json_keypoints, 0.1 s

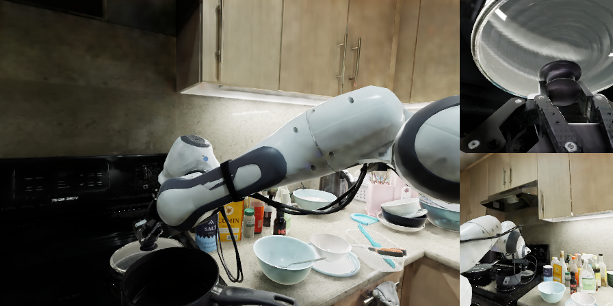R 815 394 121, 47 24 -85, -43 90 2, 35. Camera 175 467 442, 89 -45 -11, -45 -89 3
{"arm": {"points": [758.1, 364.7, 222.9, 826.3, 368.8, 120.5, 802.8, 418.6, 121.6]}}

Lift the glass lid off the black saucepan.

{"arm": {"points": [761.6, 369.7, 213.7, 826.1, 388.4, 113.7, 817.7, 406.6, 113.7]}}
